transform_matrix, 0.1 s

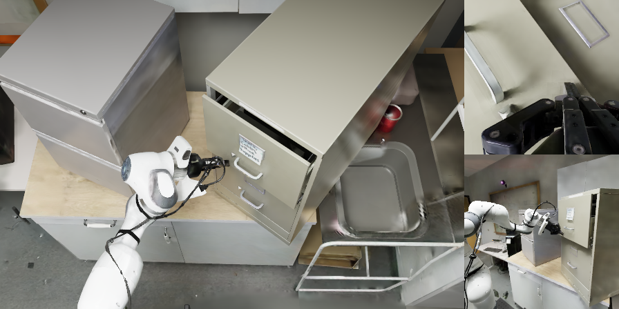R 538 -286 475, 33 -78 -53, 17 60 -78, 0. Camera -115 -304 1752, 47 0 -88, 0 -100 0
matrix: -0.928 0.172 0.331 0.538 -0.167 0.601 -0.781 -0.286 -0.333 -0.780 -0.529 0.475; gripper: 0.000

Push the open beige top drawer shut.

matrix: -0.922 0.187 0.338 0.575 -0.165 0.600 -0.783 -0.310 -0.350 -0.778 -0.523 0.478
